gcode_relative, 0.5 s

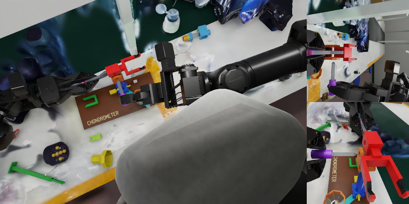R 308 76 223, 26 69 -68, 1 -70 -71, 18. L 403 145 240, 4 -97 -25, -100 -4 0, 8. Camera 145 34 873, 19 -7 -98, -34 -94 0

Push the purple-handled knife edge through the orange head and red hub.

T1 G91 G1 X0.0 Y0.0 Z0.0 A0.0 B0.0 C0.0 S0.0
T2 G91 G1 X-0.8 Y0.1 Z-6.7 A0.0 B0.0 C0.0 S0.0
